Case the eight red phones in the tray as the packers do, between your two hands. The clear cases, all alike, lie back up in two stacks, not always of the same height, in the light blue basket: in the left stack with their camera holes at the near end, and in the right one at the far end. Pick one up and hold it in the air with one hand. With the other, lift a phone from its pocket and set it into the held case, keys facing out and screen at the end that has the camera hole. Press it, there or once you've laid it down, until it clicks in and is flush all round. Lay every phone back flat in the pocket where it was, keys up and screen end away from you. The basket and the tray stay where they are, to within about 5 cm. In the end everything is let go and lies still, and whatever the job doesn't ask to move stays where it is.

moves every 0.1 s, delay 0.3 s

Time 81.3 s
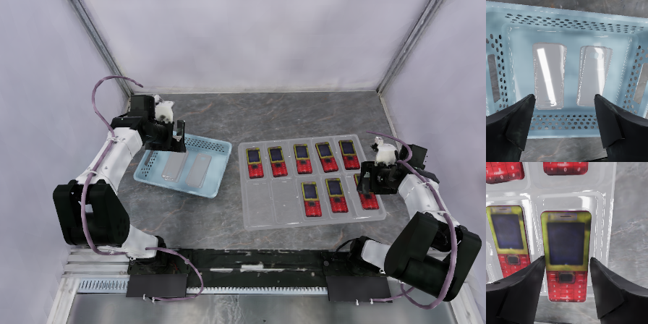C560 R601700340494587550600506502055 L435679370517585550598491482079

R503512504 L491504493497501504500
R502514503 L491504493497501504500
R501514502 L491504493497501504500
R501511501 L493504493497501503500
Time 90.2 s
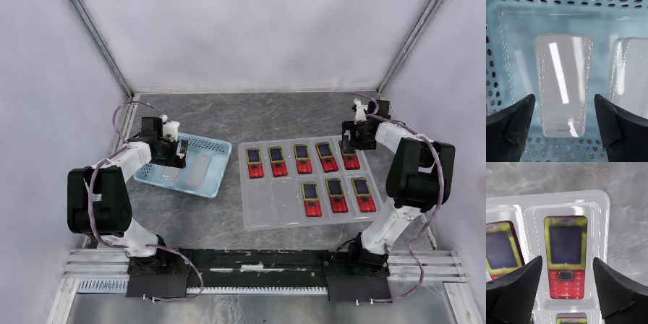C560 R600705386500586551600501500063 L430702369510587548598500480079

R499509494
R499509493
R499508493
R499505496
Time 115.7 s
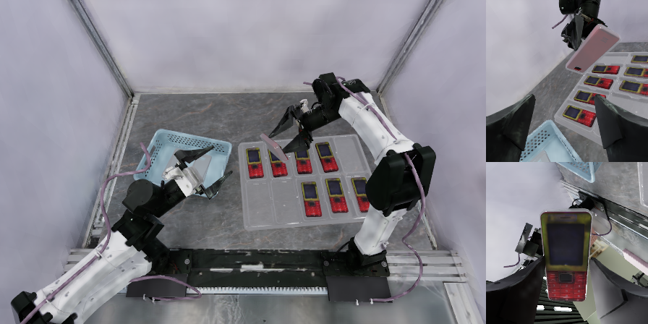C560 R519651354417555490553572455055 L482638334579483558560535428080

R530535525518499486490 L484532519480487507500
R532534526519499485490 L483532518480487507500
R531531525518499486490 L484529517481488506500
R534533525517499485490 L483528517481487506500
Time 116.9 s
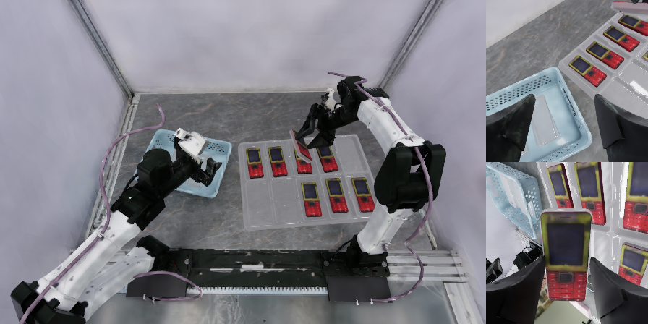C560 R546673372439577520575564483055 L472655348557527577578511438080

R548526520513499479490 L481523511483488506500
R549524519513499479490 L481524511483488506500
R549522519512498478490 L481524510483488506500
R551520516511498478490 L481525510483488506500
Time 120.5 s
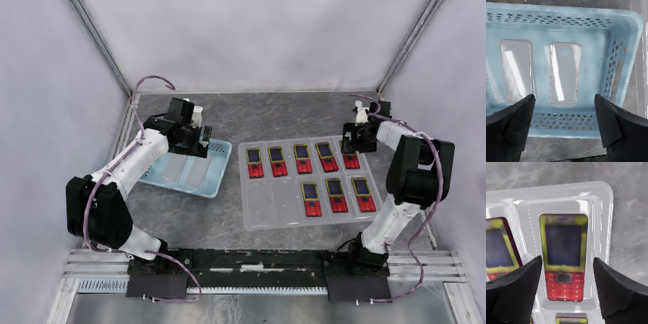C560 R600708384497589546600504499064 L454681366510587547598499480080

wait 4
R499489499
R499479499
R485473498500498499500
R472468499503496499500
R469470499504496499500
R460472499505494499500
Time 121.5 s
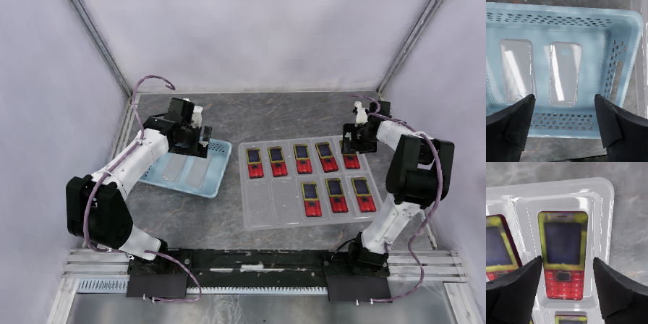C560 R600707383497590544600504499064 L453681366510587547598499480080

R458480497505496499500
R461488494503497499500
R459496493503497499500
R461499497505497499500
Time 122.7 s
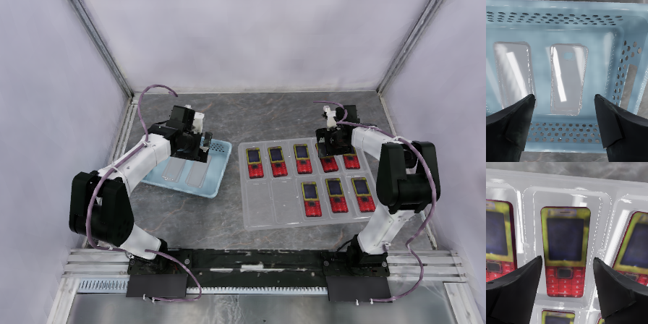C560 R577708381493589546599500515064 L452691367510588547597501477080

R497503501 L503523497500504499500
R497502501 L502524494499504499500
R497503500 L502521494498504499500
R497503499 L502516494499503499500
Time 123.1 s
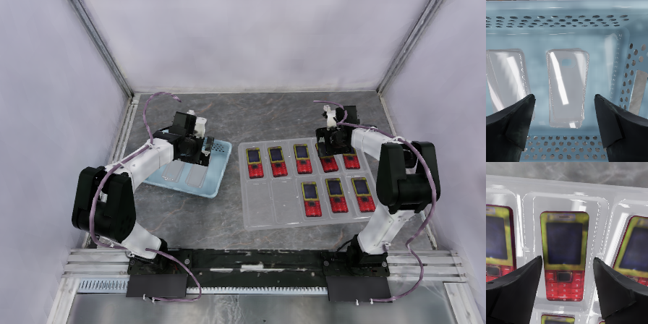C560 R577708382493587548599500514064 L453696368513587548597501474080

R497503499 L502514495499503499500
R498501500 L502516493499503500500
R498500501 L502518492498503500500
L501519491497503500500
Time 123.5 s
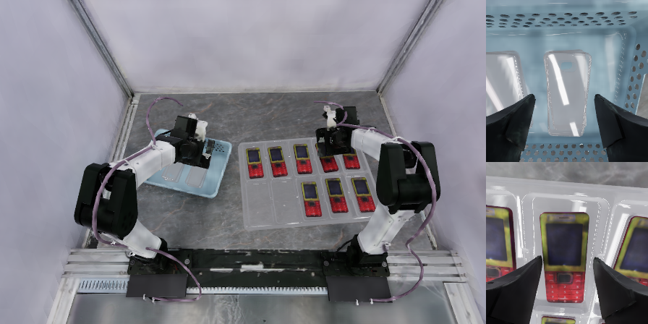C560 R577709382493587548599500514064 L453700368513587548596501473080

L502515491497503500500
L502512492498503500500
L501510491498503500500
L501510491498503500500
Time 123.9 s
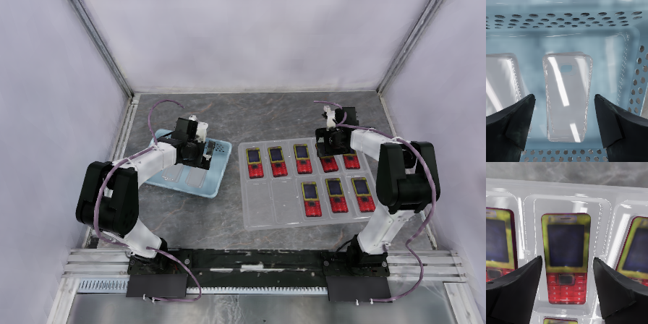C560 R576709382493587549599501513064 L453703369513586549596501473080

L501510490497503500500
L501509490497503500500
L501508491497502499500
L502505494
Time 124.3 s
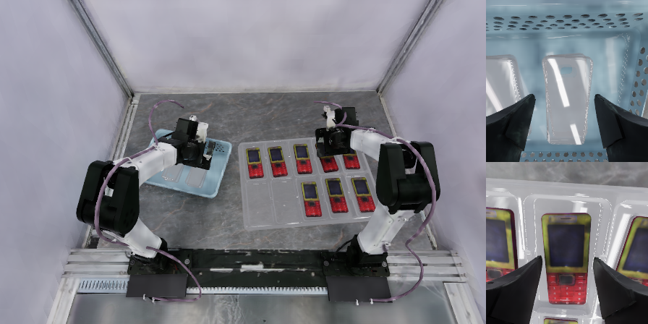C560 R576709382493587549599501513064 L453703369513586549596501473080

L502502497
hold
hold
hold
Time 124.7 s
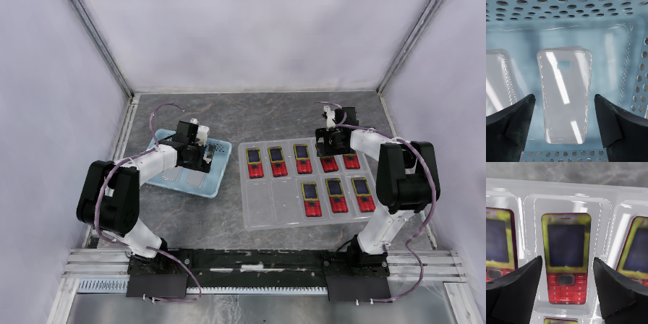C560 R576709382493587549599501513064 L453705366514587546596500471080

hold
R500500500499500500476 L500500500501500500464
R500500500499500500476 L500500500500500501464
R500499500499500500484 L500500500500500501475
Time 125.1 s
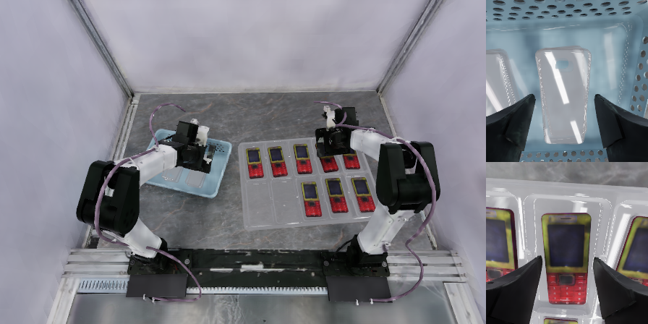C560 R576709382493587549599501513064 L453705366515587546596499471080

R500499500499500500485 L500499500500500500485
R500500500499500500485 L499499500500500500485
R500500500499500500485 L499499500500500500485
R500488500 L500483500
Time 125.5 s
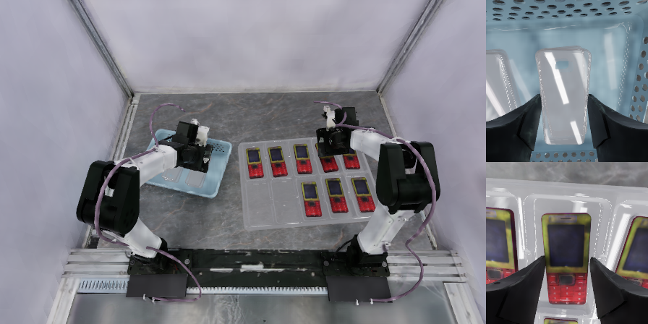C560 R576709382493587549599501513055 L453706366515587546596499471060

R500476500 L500466500
R495460502501501504490 L500443500
R490446506504502508490 L501423502
R484447509506504513490 L508421502502498494490
R479450510508505517490 L513432496500497490490
R479460509508505517490 L514454489496496488490
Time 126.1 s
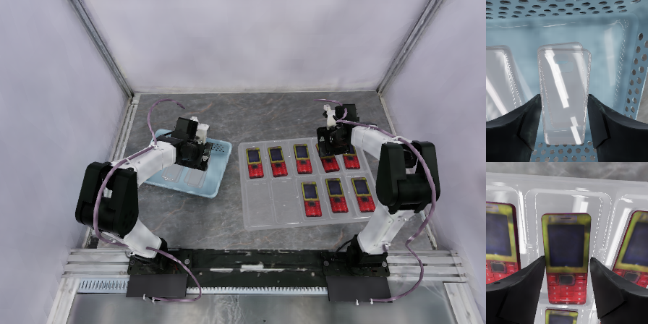C560 R576706381493589545599501512055 L453699366514588545596499471060

R476468509508505520490 L520469485493495483490
R473469511508506523490 L527473487493493478490
R470468514510507526490 L534473491495492474490
R469467517512507527490 L538472495497491471490
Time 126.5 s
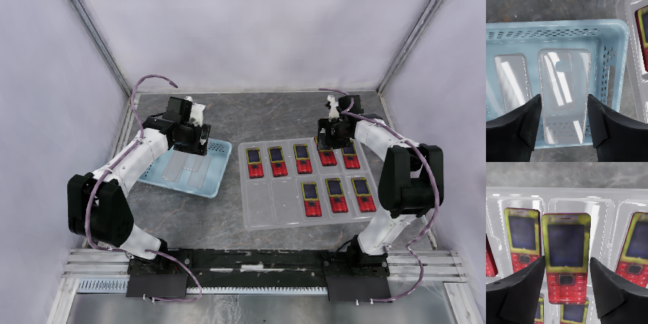C560 R572698382486587547599512508055 L456681369520585548596493472060

R469466517512507528490 L540471497499490470490
R469467514511506528490 L541472500500490469490
R469466512510505529490 L541475499500490468490
R469463511509504530490 L542479498499491468490
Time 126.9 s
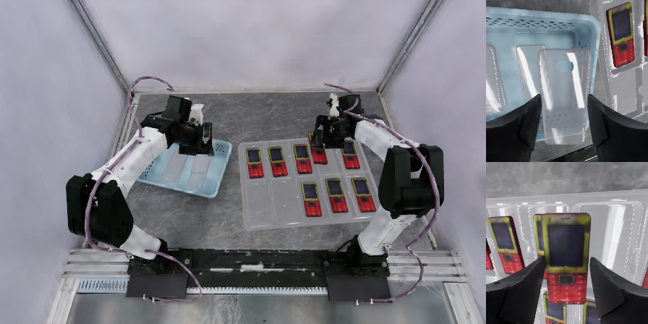C560 R564695384473583549595530501055 L464678366533584543594473480060

R470460509509503530490 L544479498498492468490
R471457507509502530490 L544477499499492468490
R471456504508500530490 L544474501500492467490
R472454502507499530490 L543472501501492467490
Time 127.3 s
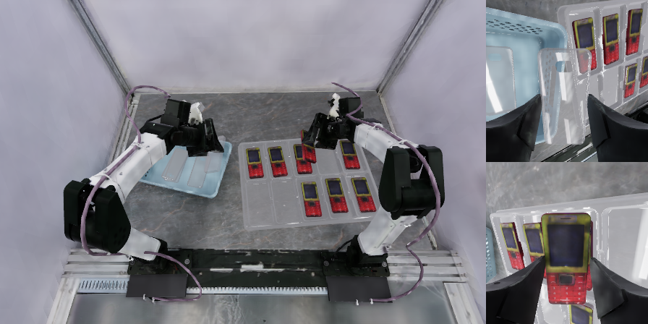C560 R556693385459575552586551495055 L473676365549575545586449491060

R474453500506498530490 L543470502501492467490
R476452497505497530490 L543468503502492467490
R478451493504496530490 L542467503502491466490
R479450491504495530490 L541465503502491466490
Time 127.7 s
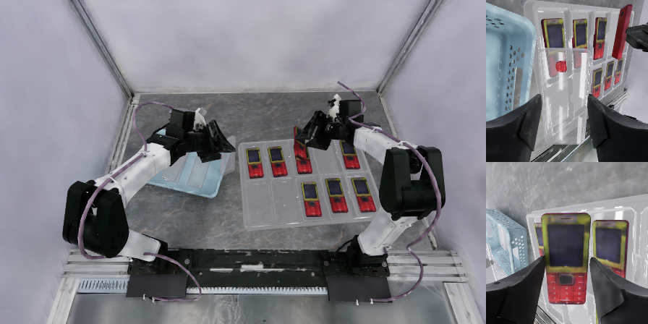C560 R548689385444563553571570492055 L483676364562563547571429502060

R481449486503492528490 L539464504503491466490
R483448482502490527490 L539462505503491466490
R484448478501489526490 L538465507503490467490
R484450474499488526490 L536470508501489467490
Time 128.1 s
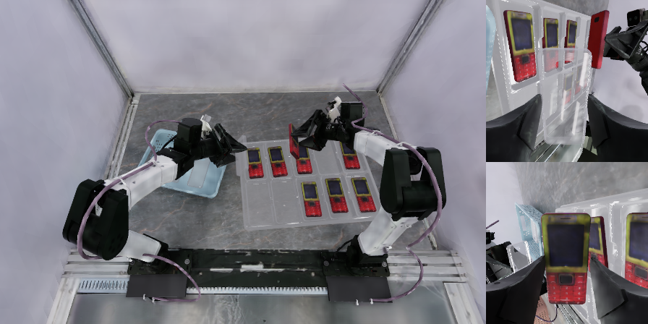C560 R542683383430551550553584488055 L494674363572547551550414510060

R482453471499487525490 L532473508501489469490
R481455470499487524490 L528471508501489470490
R479458472500488522490 L522469509502490473490
R477460474501489519490 L517468508503491476490
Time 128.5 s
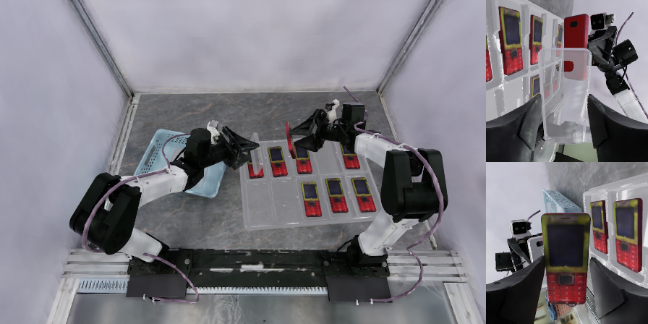C560 R537676379418538543534593484055 L506670362578528556525404514060

R478462477504489515490 L510472507503492481490
R479466481506491512490 L506477506503493485490
R484470484507493509490 L504481504503494488490
R486474486507495507490 L503485503502496490490
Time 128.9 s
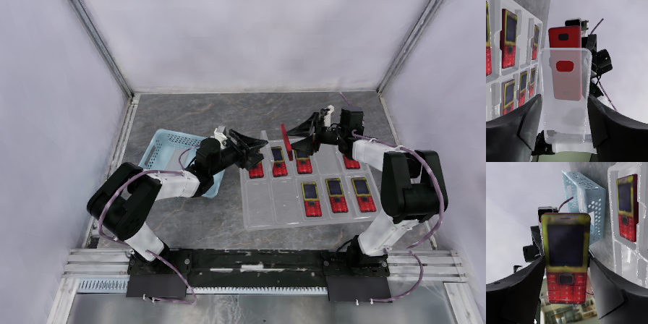C560 R532671373410526536519596478055 L513668363578514561504402517060

R488476487507495505490 L503488502502497492490
R491478488507496504490 L503490502501497493490
R492479490508497504490 L502491501502498495490
R491481490508497503490 L502491500502498496490
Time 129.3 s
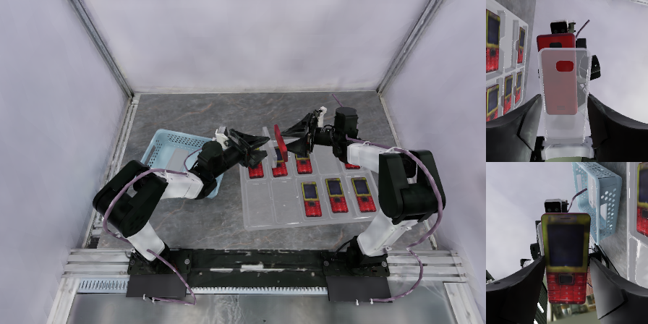C560 R527669371408521532513596477055 L515665364577507564495401516060

R491482491508498503490 L501491500502498496490
R493482492508498502490 L500492501502498496490
R497483494507499502490 L500492500502499496490
R500483495507499502490 L500494500501499497490
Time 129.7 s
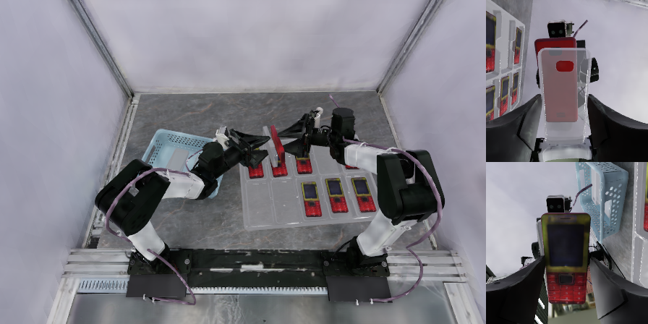C560 R524668370407519530512597477055 L515664364576505565493402516060

R500482495507499502490 L500496500
R500482495508499502490
R500483495508499502490
R500484495507499502490
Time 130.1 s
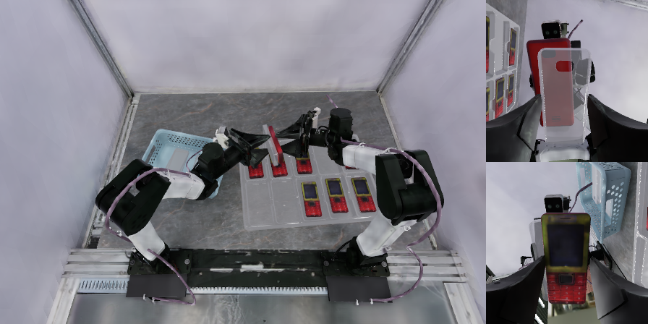C560 R523668369406519530512597477055 L515662364575502566490402515060

R500489496505499502490
R500495498
hold
R500502498
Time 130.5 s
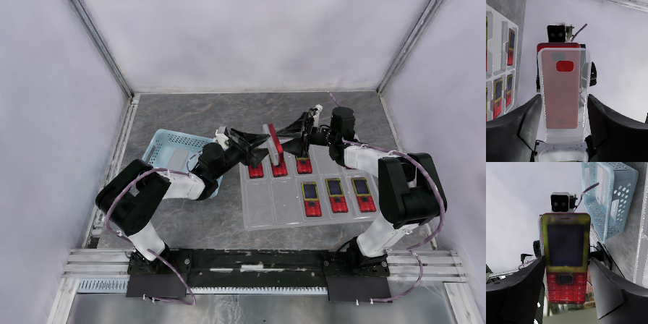C560 R523664369406516531511598483055 L515662364575502566489402515060

R500503498
R500503499
R500503500
R500502500
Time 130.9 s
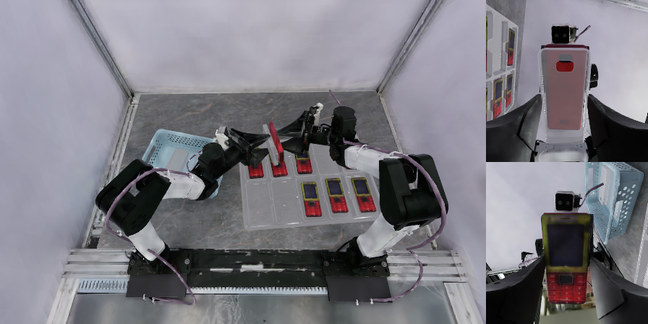C560 R523663368406514531510598485055 L515662364575502566489402515060

R500503501
R500503501
R500502501
R500502501
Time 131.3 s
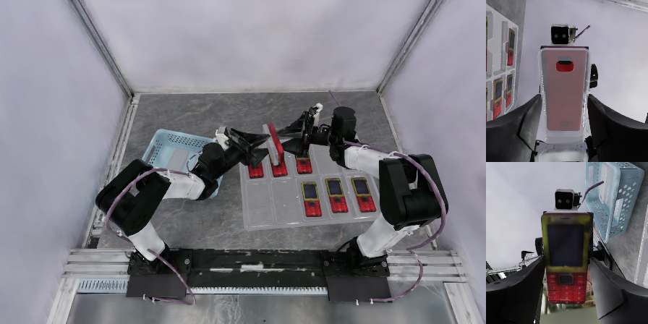C560 R523663368406514530510598485055 L515662364575502566489402515060

R498502500
R496502500
R494502498499499499490
R493502497
R490503498498497500490
R488503499498496501490
R485503500498494502490 L504500500
R482502500498492502490 L508499502
R479499499499491502490 L512495502
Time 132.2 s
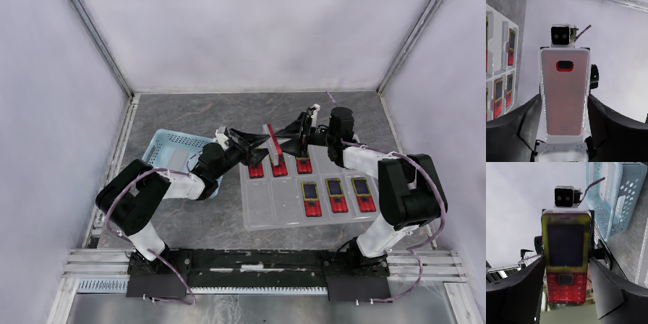C560 R521663367405514528510598484055 L515662364575502566489402515060

R478497496501491501490 L516492502503501498490
R479495493501492501490 L517491499503503498490
R481494491502493501490 L519489497503504498490
R481492490502493501490 L519487496504505498490
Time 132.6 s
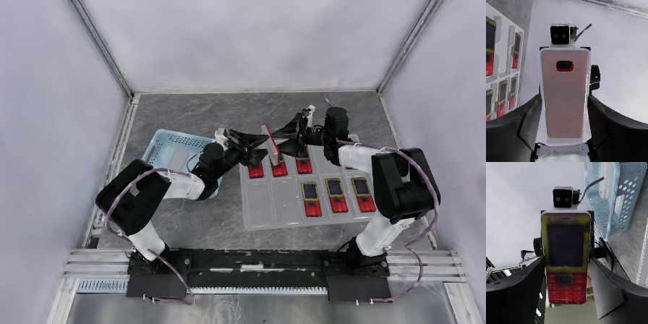C560 R519665368404514525510598481055 L514665365573505568491402517060

R484492491502494501490 L516487496504505498490
R487492491502495501490 L514488495504505498490
R490492491502496501490 L512488495503505498490
R493491492503497501490 L510488494503505498490
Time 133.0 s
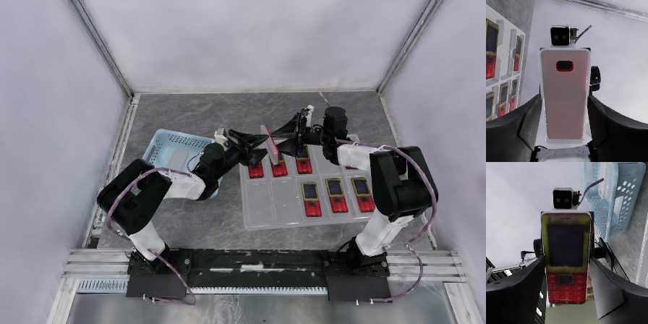C560 R519666369404515525510598481055 L514665366572506569491402517060

R496491492503497501490 L507488494504505498490
R497491493503498500490 L506489493504505498490
R497491492503498501490 L507489493503505498490
R497491492502498501490 L507489493503505498490
R496491492502498501490 L507489493503505498490
R496491492502497500490 L507489493504505498490
R496491492502497500490 L507488494504505497490
R496491493502498500490 L506489494503505498490
R496493494502498500490 L506490494503505498490
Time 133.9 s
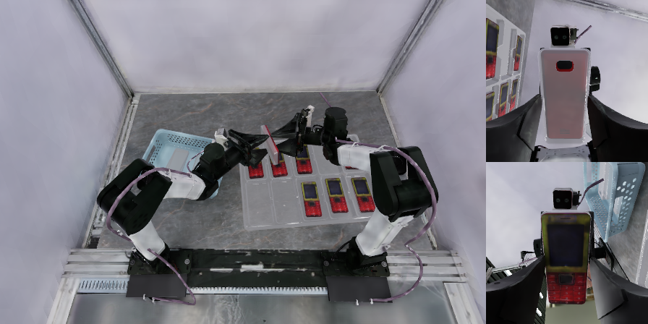C560 R519666369404515525510598481055 L514665366572506569491402517060

R496496495 L505493496502504499490
R496499495 L505496496501503500490
R496500496 L505497497501503500490
R496500496 L505497497501503500490
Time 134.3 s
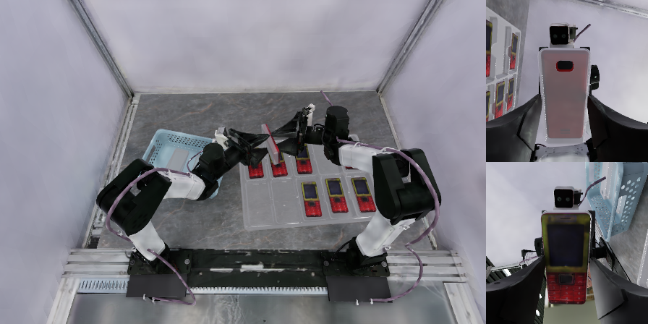C560 R519664368404514525510598483055 L515663365573503568490402515060

R496500496 L505497497501503500490
R496500496 L505497497501503500490
R496500496 L505497497501503500490
R496500496 L505497497
R496500496 L505497497
R496500496 L505497497
R496500496 L505497497
R496500496 L504497497
R492500496500495501490 L507497498
R489501496500492501490 L509497498
R483501495500491501490 L514496499
R478501494500490501490 L517496500
R478502496500491501490 L517497502
R479503494499492501490 L517498501
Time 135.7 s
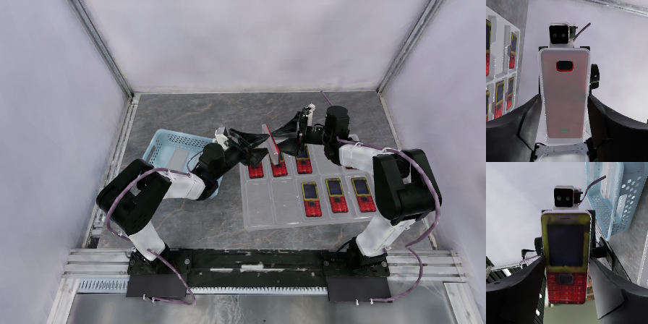C560 R519664367404514524510598482055 L515663365574503568489402515060

R479504493498492501490 L517499499
R483504492499493501490 L514499497500504500490
R486504493499494501490 L512499496500504500490
R489504493499495501490 L510500496500504500490
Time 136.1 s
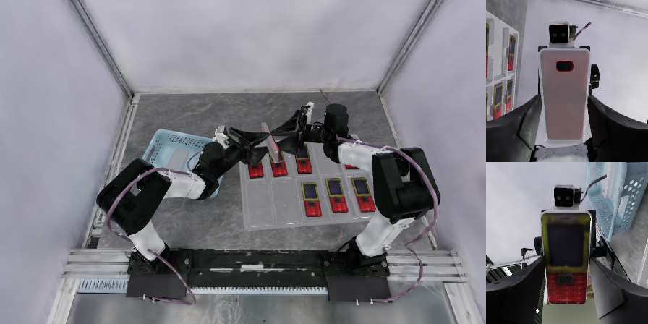C560 R518663368404514523510598484055 L515662366573502569489402514060

R492503493499496501490 L508500495500504500490
R495503494499496500490 L506500495500504500490
R497503494499497500490 L504500494500504500490
R497503494499497500490 L504501494500504500490
R497503494499497500490 L504500494500504500490
R497503494499497500490 L504500494500504500490
R497503494499497500490 L504501494500504500490
R497503494499497500490 L504501494500504500490
R497503494499497500490 L504500494500504500490
R497503494499497500490 L504501494500504500490
R497503494499497500490 L504501494500504500490
R497503494499497500490 L504500494500503500490
R497503494499497500490 L504500494500503500490
R497503494499497500490 L504500494500503500490
R497503494499497500490 L504500494500503500490
R497503494499497500490 L504501494500503500490
R497503494499497500490 L504500494500503500490
R497503494499497500490 L504501494500503500522
R497503494499497500490 L504501495500503500522
R497503495499497500490 L504501495500503500519
R504503502 L498501502
R509503509500504500490 L494500508500496500500
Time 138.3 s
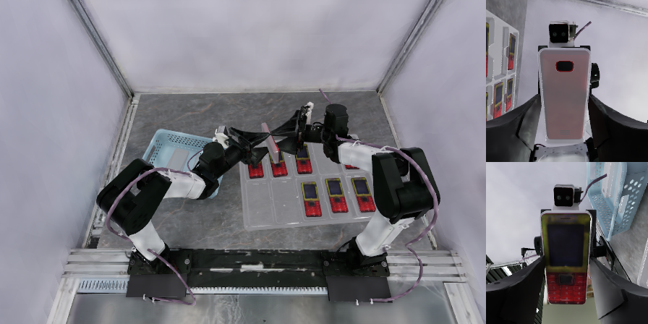C560 R517663367403513521510598484055 L516662365574502567490402515070

R508503509500504500490 L493501509500496500500
R507502508500504500490 L494501508500496500500
R516502510501504499490 L484502505500497501500
R524501511501503498490 L472503503500497502500
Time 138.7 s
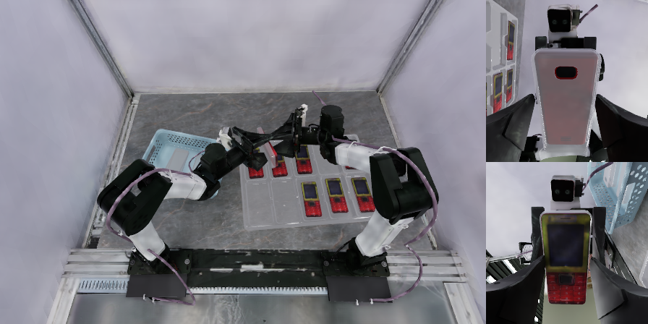C560 R516663364402513517510598483055 L518662362578502563490402515080

R531507518504506493490 L460506502501500509500
R532510522507508489490 L454507497502504515500
R520506518508506490490 L468505494502506514500
R515508520510507487490 L471513491501508519500
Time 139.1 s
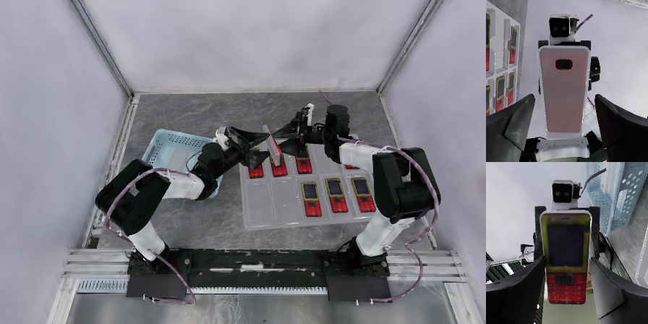C560 R521665367403514522511598483055 L513663364576503565491402515080

R513512523511510484490 L472526490498510524500
R515515529514512480490 L467532491496511528500
R516516534515514479490 L461527495498511529500
R520517533515514476490 L463520495499512529500
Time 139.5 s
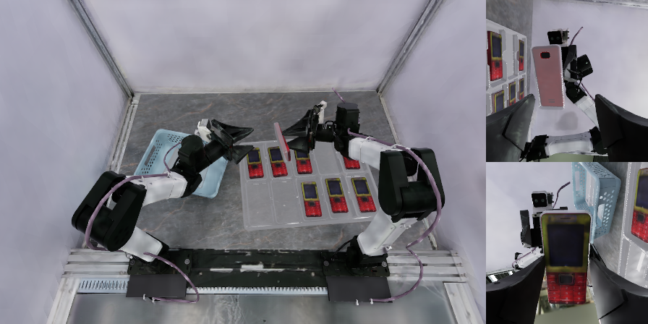C560 R529669373407522530519597487055 L501660366575507565502400508080

R523518531514513475490 L465518492500514529500
R527519527513511473490 L464520490499514529500
R529518525512510472490 L463522488498514529500
R532517522511508471490 L462522488497513529500
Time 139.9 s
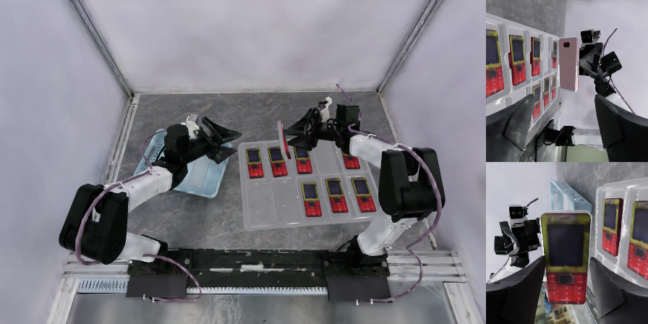C560 R533675379416535542536593495055 L489665368574526562528404507080

R533515519510506470490 L462520487497513529500
R535513516508505469490 L461519487497513528500
R537512513507504469490 L460521488497513528500
R539511510506502469490 L458524489496512528500
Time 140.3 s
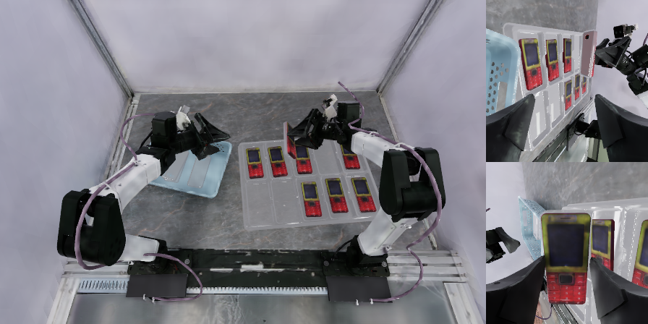C560 R540683384430550552557582498055 L477668369569544558553415501080

R540510507505501468490 L457526490495511529500
R542507504504499468490 L456525490496510529500
R542504502503498468490 L455523491496510529500
R543501499501496469490 L455522491497509529500
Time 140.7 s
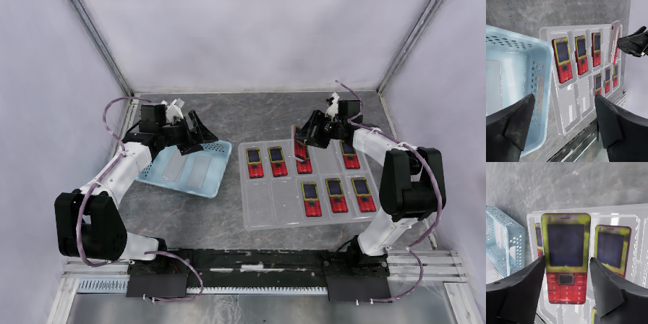C560 R550689386447564555577563500055 L465669369561558554572431492080

R544499497500496469490 L454521492497509530500
R544500496499495469490 L454520493497509529500
R544503494499495469490 L453518494497509529500
R541509494498495471490 L455516495497508527500
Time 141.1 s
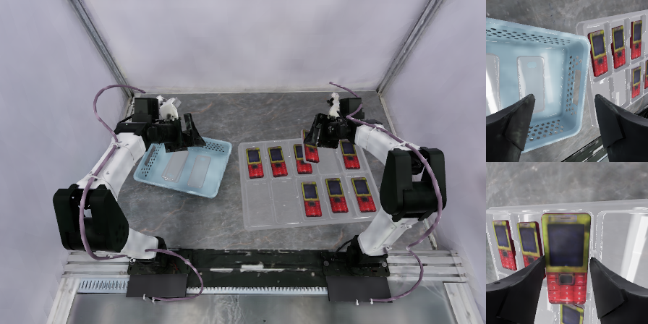C560 R560694385465577554592540503055 L453674370548571551587453485080

R537513496499496475490 L460514494497507525500
R529511498499497481490 L470511493496505518500
R520516499499499487490 L476509494496504515500
R513519499499500491490 L480508495496503511500
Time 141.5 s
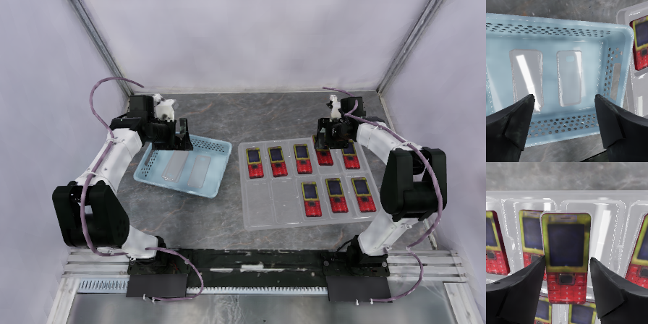C560 R571697382482585550598516508055 L441677370532580550595477477080

R509522500499500494490 L483507495496502510500
R507521502500501495490 L485506495495501508500
R506517505500501496490 L489506495495501506500
R505516505500501496490 L490506495495501505500
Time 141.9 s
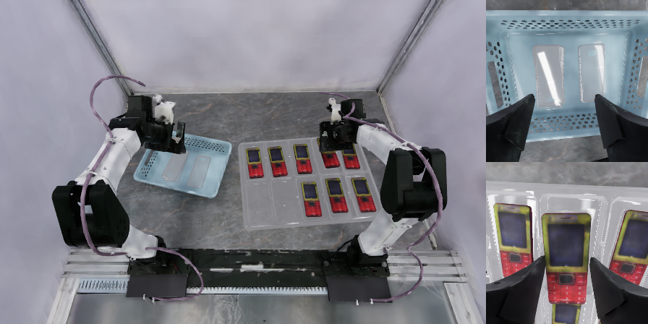C560 R575699381489586549599506511055 L435679370522584550596491473080

R505515505500501497490 L490506494495500505500
R505517504500501497490 L490505494495500505500
R505517503500501497490 L491505494495500504500
R504515503499501497490 L493505494495500503500
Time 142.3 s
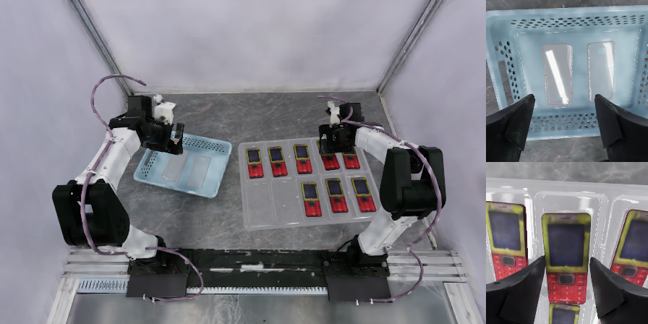C560 R575703381490586550599505512055 L432679371518585550596497471080

R504513503499501497490 L494505494495500502500
R504511504500502497490 L496505494495499501500
R505510503500502497490 L496505494495499500500
R505510503499502497490 L497505494495499500500
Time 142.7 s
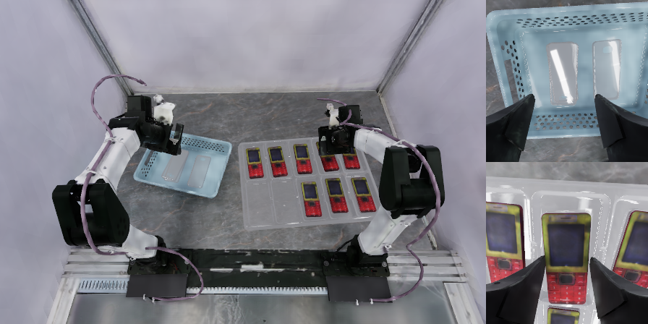C560 R576705381490586550599505512055 L431680371516585550595500470080

R505510502499502497490 L497504494495499500500
R504509502499502497490 L499502495497500500500
R504509502499501497490 L500500497
R504508502499501498514
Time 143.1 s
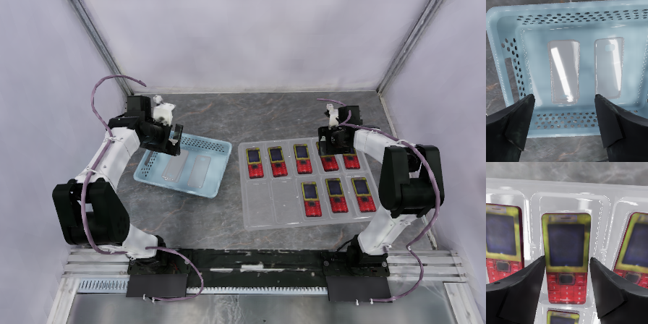C560 R576706381490586550599504512055 L430681370515586549596500471080

R505507501499502498509
R504505501499501498507
hold
hold
